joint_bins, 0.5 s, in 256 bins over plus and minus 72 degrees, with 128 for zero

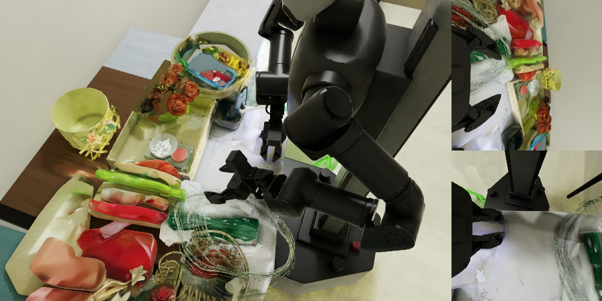R joints -49 -28 110 -120 -39 65 -4, 120 -14 13, -6 24 -97, 98 20 0, 21. L joints 60 13 5 -143 10 25 1, 263 233 173, 80 -11 -59, -15 -99 -1, 92. Camera 14 756 1264, 19 -50 -84, -94 -35 0

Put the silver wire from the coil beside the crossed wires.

128 128 129 128 130 127 128 0 128 128 128 128 128 128 128 255
